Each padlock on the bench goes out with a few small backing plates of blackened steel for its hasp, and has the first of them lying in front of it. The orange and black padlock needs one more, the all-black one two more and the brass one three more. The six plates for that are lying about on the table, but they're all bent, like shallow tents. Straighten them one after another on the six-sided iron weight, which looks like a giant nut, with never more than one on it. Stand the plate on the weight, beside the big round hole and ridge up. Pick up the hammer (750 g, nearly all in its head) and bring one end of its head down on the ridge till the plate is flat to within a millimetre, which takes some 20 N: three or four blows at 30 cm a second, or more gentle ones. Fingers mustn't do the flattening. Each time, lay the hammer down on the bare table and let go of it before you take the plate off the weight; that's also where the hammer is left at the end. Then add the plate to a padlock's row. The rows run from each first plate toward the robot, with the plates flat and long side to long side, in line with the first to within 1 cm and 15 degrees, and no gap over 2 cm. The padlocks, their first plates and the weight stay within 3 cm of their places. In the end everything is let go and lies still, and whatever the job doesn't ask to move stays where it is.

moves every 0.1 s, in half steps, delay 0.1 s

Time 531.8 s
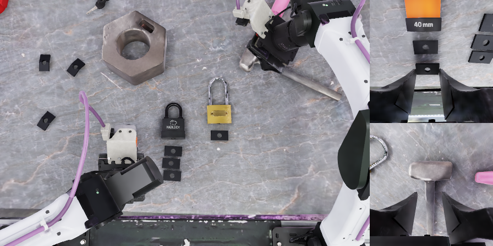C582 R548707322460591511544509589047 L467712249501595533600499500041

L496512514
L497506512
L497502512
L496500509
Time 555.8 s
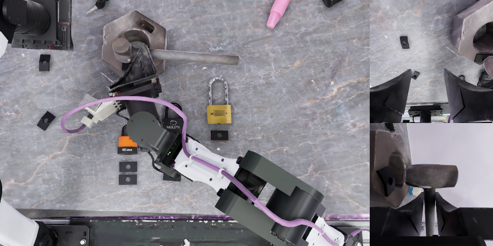C582 R477683318467505594503400507021 L433679320502594533600500494059

R510466487490494487490
R506456485471492457490
R508452486465492450490
R508492486482492477490
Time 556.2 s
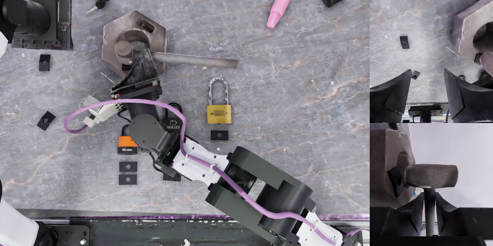C582 R478683318468507595501400508021 L433679320502594533600500494059

R505546489496492498490
R501594492509494519490
R504622491515494530490
R507560488503494508490
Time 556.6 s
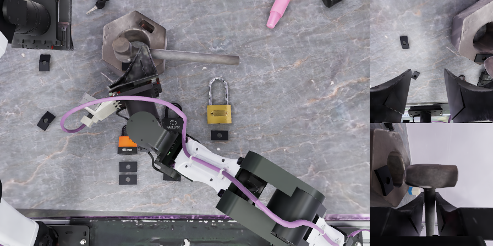C582 R477680317468507594501400508021 L433679320502594533600500494059

R510470487490494487490
R510452487474492460490
R510450487467494451490
R510490487482494477490
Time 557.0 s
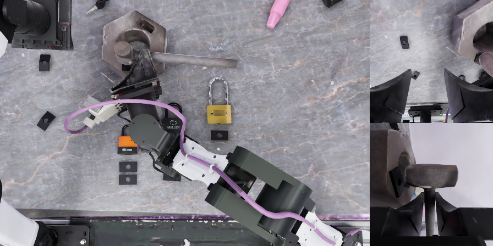C582 R477683317468507594501400508021 L433679320502594533600500494059

R507546490496494500490
R503594493509494519490
R504622491515494530490
R507558488502494510490
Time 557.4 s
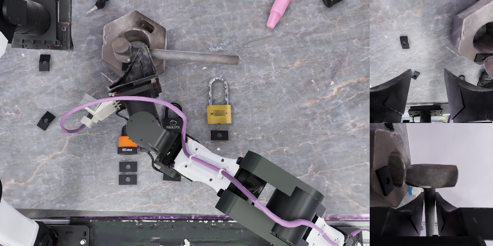C582 R477683318467505594503400507021 L433679320502594533600500494059

R511466485490494489490
R508454486471492461490
R510450487466492453490
R508490486483492479490
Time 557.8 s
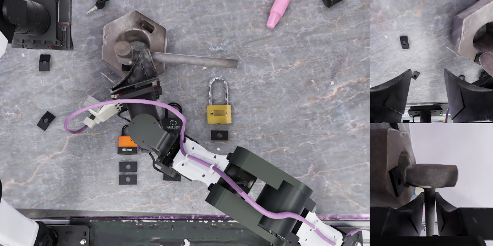C582 R477683317468508594500400508021 L433679320502594533600500494059

R507546490496494500490
R503594493509494519490
R503624493515494530490
R507560488502494510490
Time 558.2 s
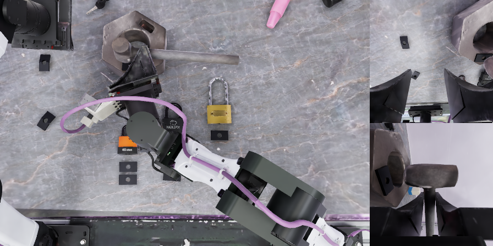C582 R477680317467507594501400508021 L433679320502594533600500494059

R512468488490494489490
R508438486474492465490
R508420486472492460490
R510434487479494473490
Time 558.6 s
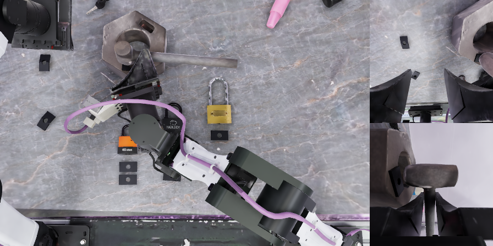C582 R477683317468507594500400508021 L433679320502594533600500494059

R507468490486494483490
R503502493488494488490
R501518494488494488490
R501512494490494493490
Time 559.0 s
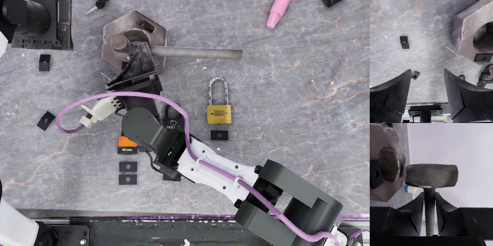C582 R478675317468514594493401512021 L433679320502594533600500494059

R502502494493496497490
R502494494
R503488497
R505482498
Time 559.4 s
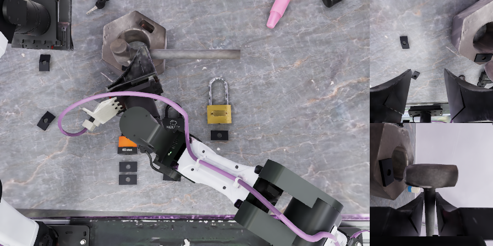C582 R477679316466519592488402516021 L433679320502594533600500494059

R505478498504500506490
R506484501
R504494500
R504506500
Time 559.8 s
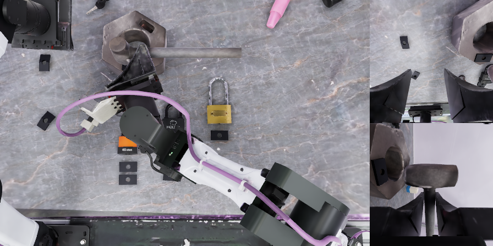C582 R477675316465518592491402516021 L433679320502594533600500494059

R503510499
R503512499
R502508501
R500506500
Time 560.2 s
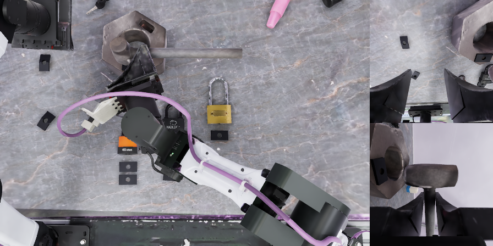C582 R478676316465517592491402515021 L433679320502594533600500494059

R500506500
R500508500
R502510501
R500510500
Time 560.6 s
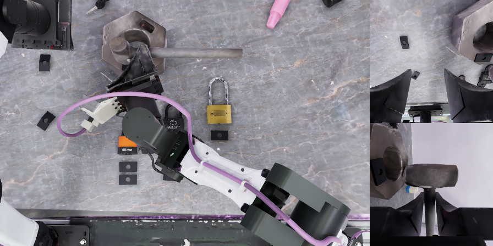C582 R478675316465516592492401515021 L433679320502594533600500494059

R500510500
R500508500
R499508502
R524510504482504501490
R547510507467508505490
R573512507454510511490
R596502511447514516490
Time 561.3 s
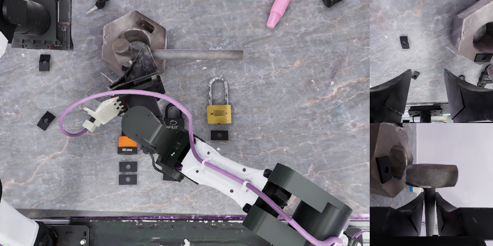C582 R479678316466523591492403522021 L433679320502594533600500494059

R606492511446516520490
R606498506443516521490
R600514500439514520490
R594528495436512516490
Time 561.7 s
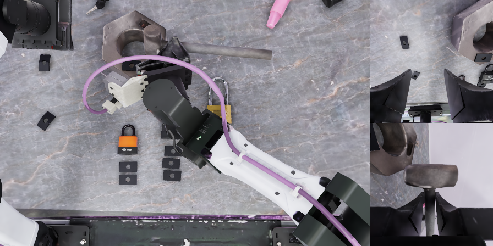C582 R495676320471540587504410543021 L433679320502594533600500494059

R588532492436512516490
R586524491436512518490
R581510494440512522490 L514502497
R579496495444512524490 L529504497
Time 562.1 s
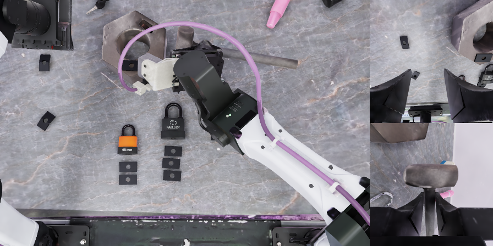C582 R510685320474563573512427567021 L433679320502594533600500494059

R577494494446512525490 L553508494
R574500490444512524490 L573512492
R572514485440510522490 L582516492
R568528479438510523490 L581518494
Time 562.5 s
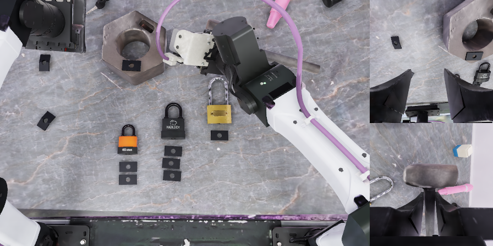C582 R524686323473575560526445580021 L441680319504595532600499492059

R564548477432508521490 L576520496502492501500
R560574471428508521490 L577516498504492502500
R553596464421506521490 L578514501506492501500
R549602451419506522490 L579514504506492501500
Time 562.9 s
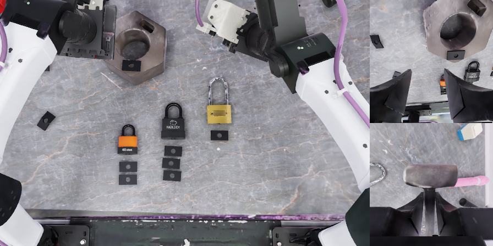C582 R537688328470582548537463585021 L454683316504595530600499490059

R538600447418506524490 L578516505506492501500
R526588444422506525490 L570518508506490501500
R510566441433502524490 L551514509506490501500
R498556434446498520490 L527522509506490501500
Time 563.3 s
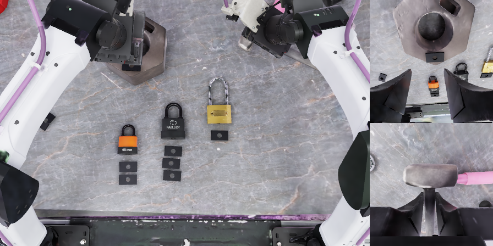C582 R546702330468590530544486589021 L467686315504595530600499490059

R491546429455496518490 L510526511506492501500
R489542430462494518490 L503530512506494501500
R490546432462494516490 L499538506504494502500
R494552432463496515490 L498538504
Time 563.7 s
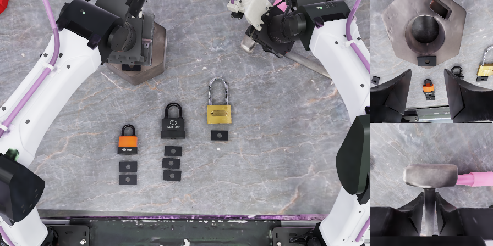C582 R548705330466591525546492589021 L470688315504595532600499492059

R496556429462496512490 L498532506
R495558426460496511490 L496530505
R493558425460494513490 L496532505
R492558427462494512490 L495534502
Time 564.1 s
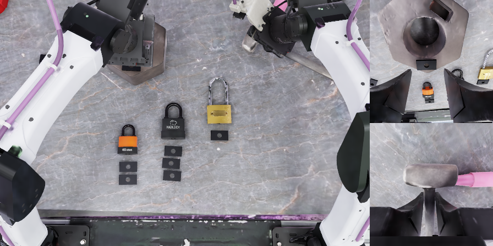C582 R549707331466590526546492588021 L470691316504594533600498493059

R493558425462494512490 L495532502
R491552424462494512490 L493528501
R489546424461494514490 L493522501
R489540425461496514490 L493518501
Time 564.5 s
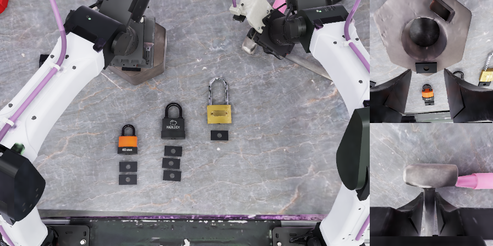C582 R549710331466590526546492589021 L470693316504594533600498493059

R489540425461496514490 L494516499
R489540425461496514490 L494516499
R489540424460496513490 L494516499
R489536424462496512490 L494514499
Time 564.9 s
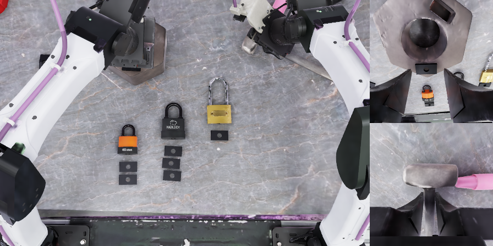C582 R549711331465590525546493589021 L470694316504594533600498493059

R490528428466496509490 L496510500
R491514435471496507490 L497506501
R492502449476496505490
R496500459481498503490
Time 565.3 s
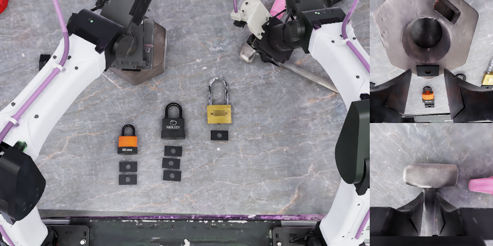C582 R548715326461590517545502589021 L469695316502594533600500494059

R499500467485498500490
R501500477489500500490
R501498483492500499490
R502498490
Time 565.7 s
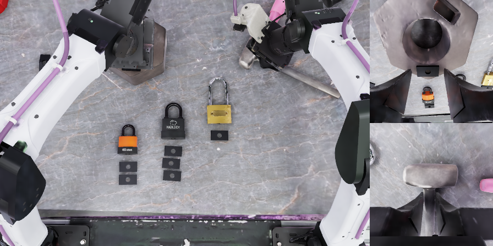C582 R548715323460591512544508590021 L469695316502594533600500494059

R501498492
R501498492
R501498494
hold
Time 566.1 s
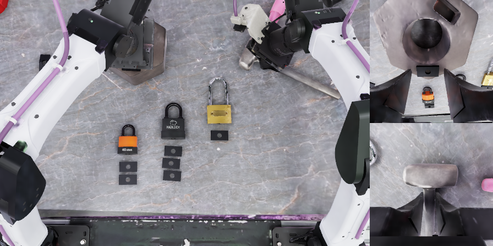C582 R548715322460591511544509589021 L469695316502594533600500494059

hold
hold
R500498504
R502500505
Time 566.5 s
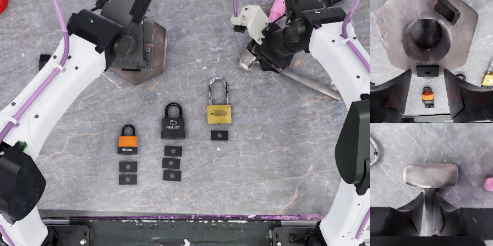C582 R548715321460591509544510589021 L469695316502594533600500494059

R502500505
R501500507
R501500507
R501500507503500499527
R501500507503500499527
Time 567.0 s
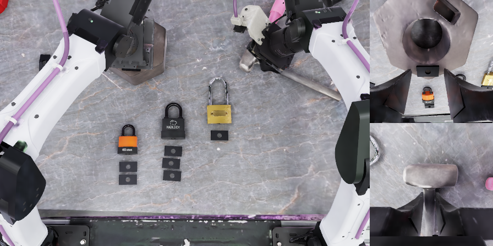C582 R548714321460591509544511589022 L469695316502594533600500494059

R501500507503500499525
R505512493
R507518483495500496500
R507516483495500496500
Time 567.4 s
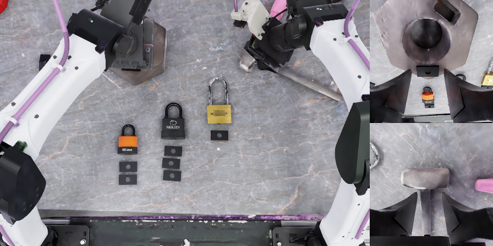C582 R547712324458590512543508590047 L469695316502594533600500494059

R507516483495500496500
R507486483495502496500
R507454490
R507452494 L501500498500502500473
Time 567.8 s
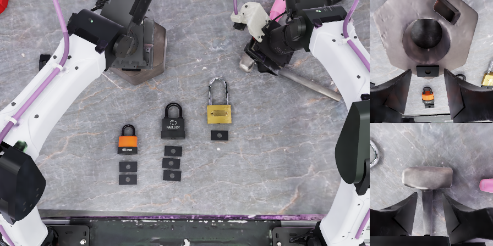C582 R547714322459590511543509590047 L469695316502594533600500494059

R506452501 L501500498500502500473
R504462506 L501500498500500500480
R504472506 L500500500500500500492
R504478506 L500498500500500500492
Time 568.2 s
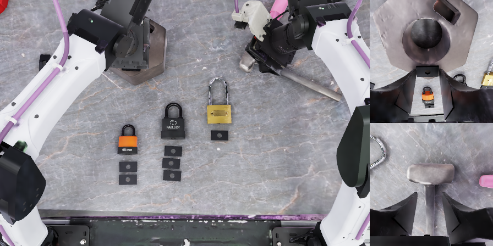C582 R547710321459591510543510589047 L469695316502594533600500494041

R506478507 L500498500500500500492
R505478509 L505476493
R504482506 L511456490
R501490503 L528440475
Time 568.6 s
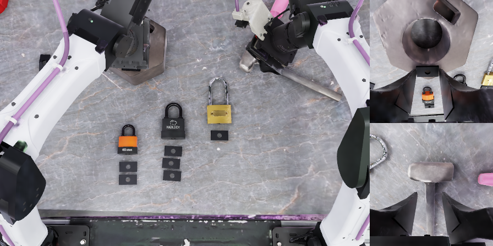C582 R548708322460591510544510589047 L469695316502594533600500494041

L546426463
R501504498 L561430454
R501506498 L565436445505494498490
R501506498 L563442444507492499490
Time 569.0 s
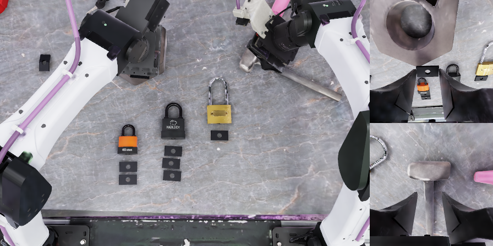C582 R548707322460591511544508589047 L475691311502595530600501491041

R500506500 L563440449510490498490
R500506500 L564444451511490494490
R498506499 L564446451513488495490
R498506499 L564452451511488494490
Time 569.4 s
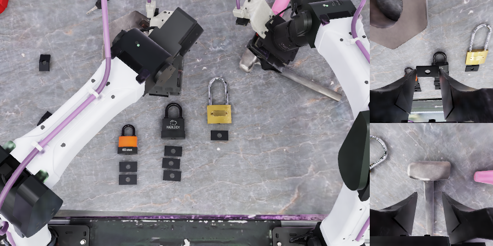C582 R548707322460591511544508589047 L486690300500596528600503491041

R498506499 L566454452513488495490
R500506500 L567458455512488492490
R501506498 L565466454511488494490
R501506498 L564476453509488495490
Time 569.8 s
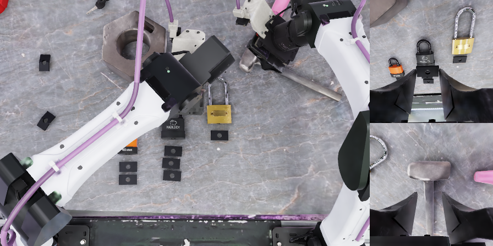C582 R548707322460591511544508589047 L498688289501596529600502492041

R500504500 L565484454508488497490
R500504500 L566496452507488499490
R498504499 L564506451506490501490
R498504499 L560512452506490501490
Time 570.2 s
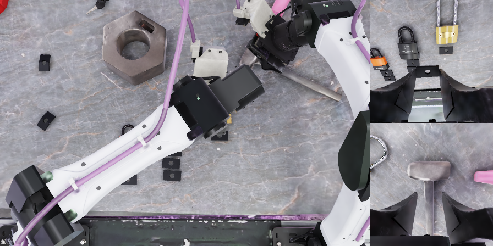C582 R548707322460591511544508589047 L508688280501595531600501493041

R498504499 L561514454507490499490
R501504498 L551528463508488497490
R500504500 L546540470508488497490
R500504500 L530556487508488497490
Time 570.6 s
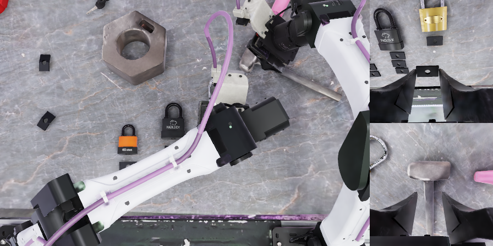C582 R548707322460591511544508589047 L517693270500595530600502494041

R498504499 L516568498508490497490
R500504500 L508560508508492497490
L509548515509494495490
R500504500 L517534521509494493490
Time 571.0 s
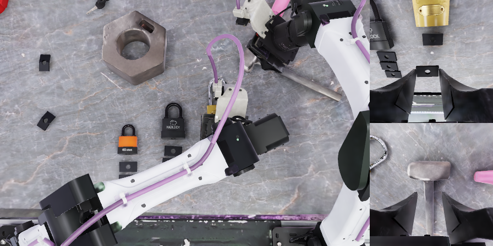C582 R548707322460591511544508589047 L518703267498595530600504496041

R500504500 L515532522509494493490
L511532520508494497490
L506528516508496497490
L506518516508496497490
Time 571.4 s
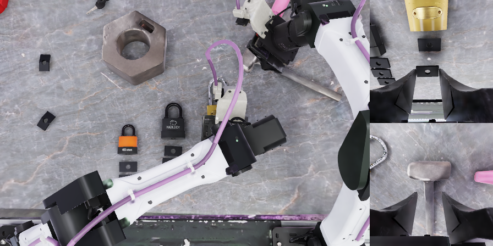C582 R548707322460591511544509589047 L519709268499595531600502497041

L506514516508496497490
L505512518507496499490
L505514519507496499490
L500518520506496501490
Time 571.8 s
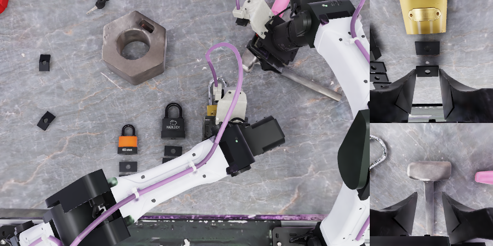C582 R548707322460591511544509589047 L520711268500595531600501497041

L499512517506496501490
L499506517506496501490
L499500517506496501490
L499500517506496501490
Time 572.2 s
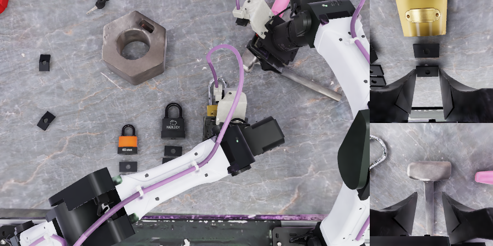C582 R548707322460591511544509589047 L520713268500595531600501497041

L497498516506496501490
L497498516506496501490
L499498517505496498490
L499498513
L501498509
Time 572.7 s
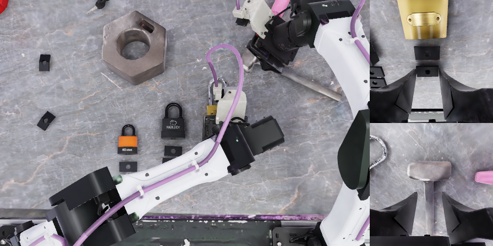C582 R548707322460591511544509589047 L520713269500595533600501497041

hold
hold
hold
hold
hold
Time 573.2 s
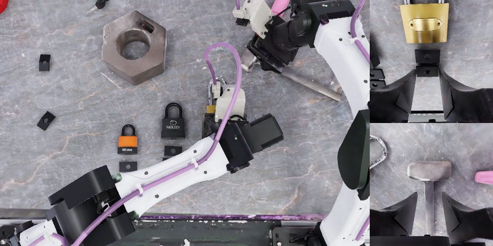C582 R548707322460591511544509589047 L520714271500594534600501499041

hold
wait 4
L501498498500502500520
L501498498500502500520
L501498498500500500516
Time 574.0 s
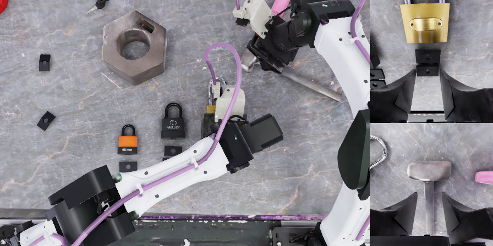C582 R548707322460591511544509589047 L520714271500594534600501499051

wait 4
L500474500
L500450500
L500420500
L506394502
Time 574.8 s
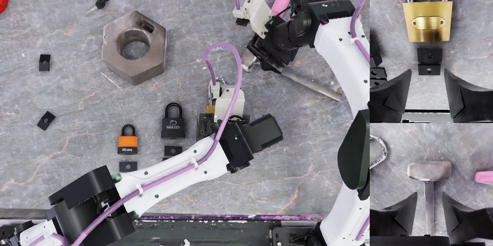C582 R548707322460591511544509589047 L519713270498594533600502499060

L489388504502494496500
L467390505501488498500
L435414505500482500500
L416434512500478500500
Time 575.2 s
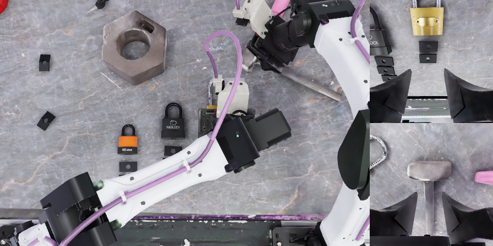C582 R548707322460591511544509589047 L519700271499594534600501500060

L401454518500474500500
L396470519499474502500
L399480517499474502500
L405482518502476501500
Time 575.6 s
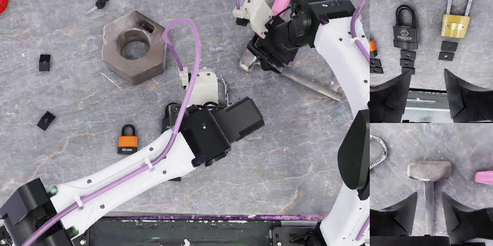C582 R548707322460591511544509589047 L505693272495594533599501512060

L407484519503476499500
L411484520503478497500
L412486523505478498500
L414488524505478498500
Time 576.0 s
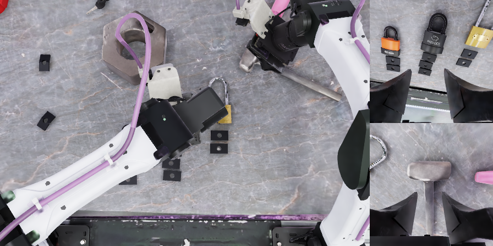C582 R548707322460591511544509589047 L489692274490595531597503524060

L414490524505478498500
L412492523505478498500
L410492522505478498500
L410494522503480499500
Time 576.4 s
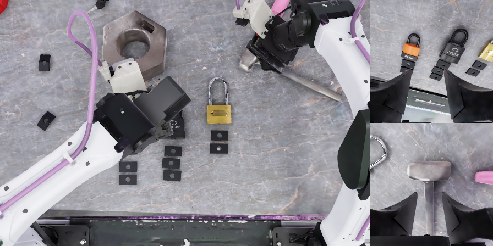C582 R548707322460591511544509589047 L475691276487595530593502536060

L410494522503480499500
L411498520502482501500
L410500518502484501500
L412500517502486501500
